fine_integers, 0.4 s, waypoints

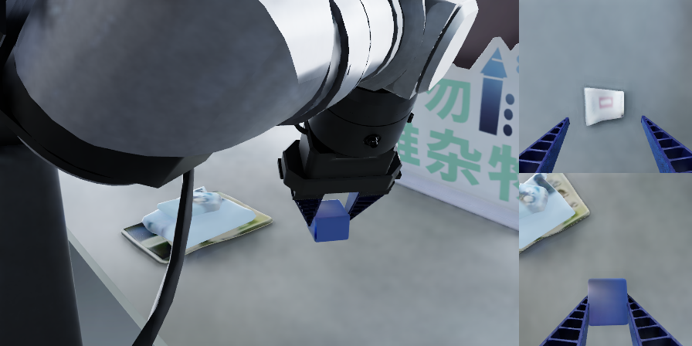R 268 -220 89, 25 51 -82, 89 -45 0, 40. L 368 401 60, 16 13 -98, 64 -77 0, 90. Camera -134 -647 378, 54 76 -37, 81 -58 0
26813,-22010,8928,-23246,-14289,-7254,4043,36838,40141,6021,-28745,-10419,-3092,8963

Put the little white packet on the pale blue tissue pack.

26806,-22003,8924,-23242,-14288,-7251,3337,36600,40155,1634,-28784,-10135,-3040,9078
